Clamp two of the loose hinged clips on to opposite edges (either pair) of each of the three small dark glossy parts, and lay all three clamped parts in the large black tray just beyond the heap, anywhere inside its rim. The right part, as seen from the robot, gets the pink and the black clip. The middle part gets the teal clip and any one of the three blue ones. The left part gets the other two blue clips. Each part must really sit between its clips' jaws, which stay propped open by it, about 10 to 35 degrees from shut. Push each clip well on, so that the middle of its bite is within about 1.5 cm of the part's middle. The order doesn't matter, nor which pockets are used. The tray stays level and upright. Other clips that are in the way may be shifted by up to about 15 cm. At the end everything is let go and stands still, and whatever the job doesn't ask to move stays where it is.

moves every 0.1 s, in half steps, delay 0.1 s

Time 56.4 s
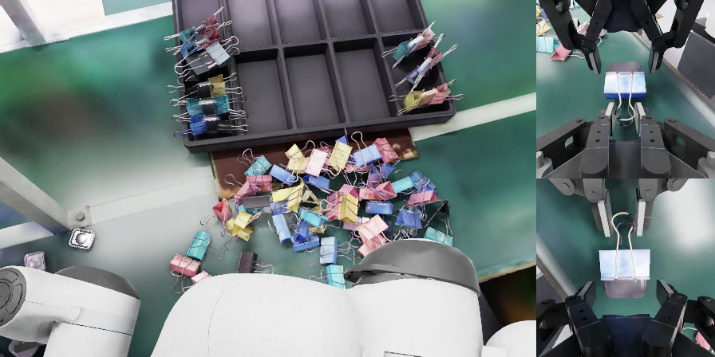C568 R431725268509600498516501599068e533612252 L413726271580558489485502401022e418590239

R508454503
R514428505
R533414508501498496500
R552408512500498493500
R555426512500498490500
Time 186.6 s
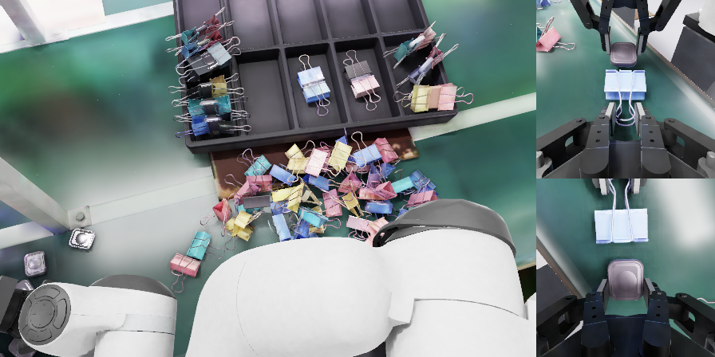C568 R441728264507600498520501598038e539605260 L414731269579559482480497402022e381639175

R491506503 L501558520506498509490
R491502503 L501558520506498509490
R489498502 L501558520506498509490
R489496502 L501558520506498509490
R492496502 L501558520506498509490
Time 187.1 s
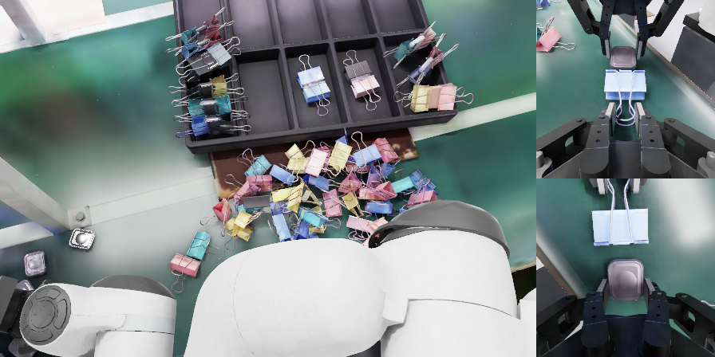C568 R440729264507600498520500598038e538606260 L414731269579559482480497402022e381639175

L501558520506498509490
L501558520506498509490
L501558520506498509490
L501558520506498509490
L501558520506498509490
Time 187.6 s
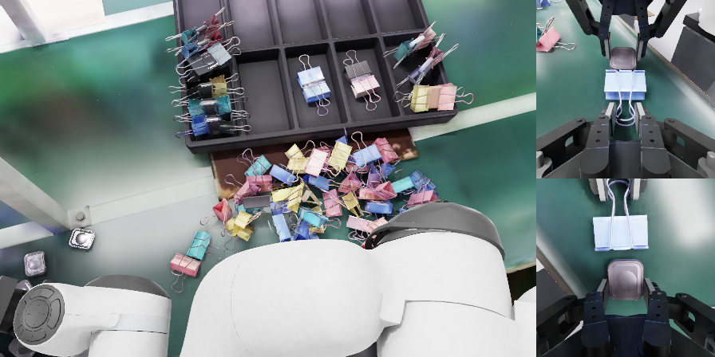C568 R439729264508600498521500598038e538607260 L414731269579559482480497402022e381639175

L501558520506498509490
L501558520506498509490
R498500499 L501558520506498509490
R494500498 L501558520506498509490
R484502499498496499490 L501558520506498509490
R474504502 L501558520506498509490
R466506503 L501558520506498509490
R459508506 L501558520506498509490
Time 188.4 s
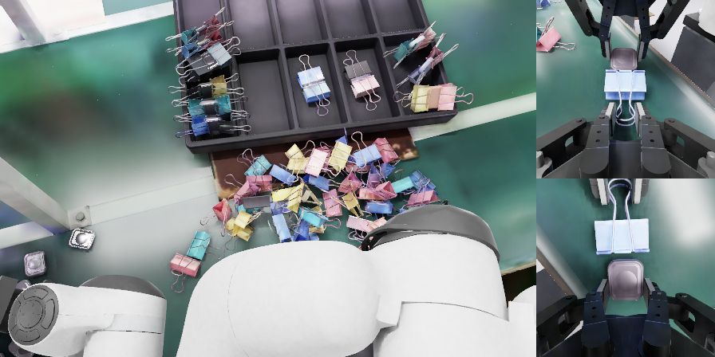C568 R437729264509600498521500598038e537609259 L414731269579559482480497402022e381639175

R458510508 L501558520506498509490
R458510508 L501558520506498509490
R464510507 L501558520506498509490
R469508506 L501558520506498509490
R479506505 L501558520506498509490
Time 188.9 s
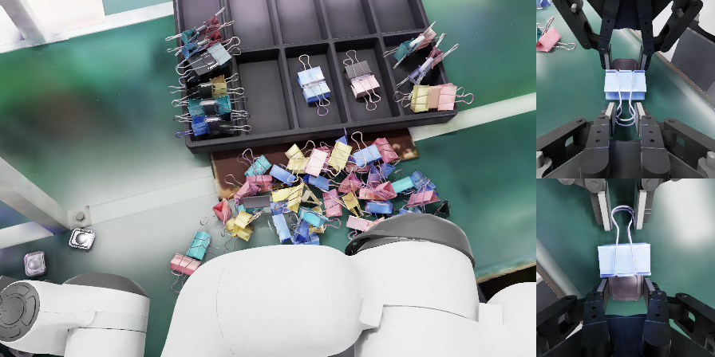C568 R432730265509600498521500598038e534614259 L414731269579559482480497402022e381639175

R486504503 L501558520506498509490
R491502503 L500550517507498507490
R489500505 L497542515505498506490
R487496505 L494530513504498505490e496502512
R484490506501494503490 L492520512e498498510
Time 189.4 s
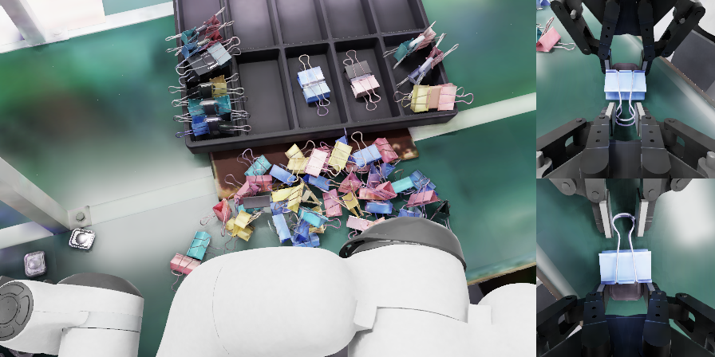C568 R431730265509600498521500598038e533616259 L414731269579559482480497402022e381638175

R479478505501494503490 L486508510502498504490
R474468506 L482498509
R477462506 L484488506501500503490
R479462505 L486482503
R484472501 L492482502
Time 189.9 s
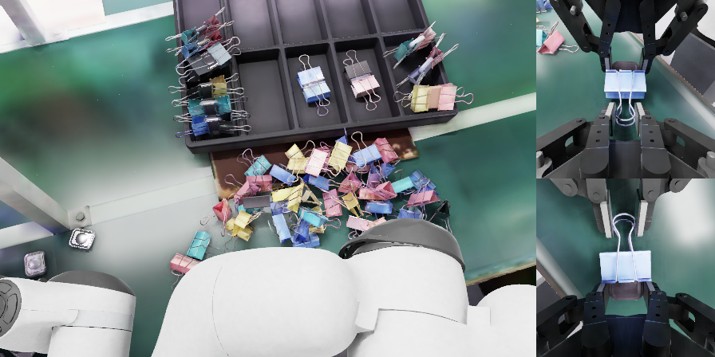C568 R429726266510599499520499598038e533616259 L412728270579559483481497402022e382636175

R490482500 L496484499
R500492500 L501490498
R508496498 L504492498
R508496498498496503531 L504494498
R508496498498496503531 L504494498
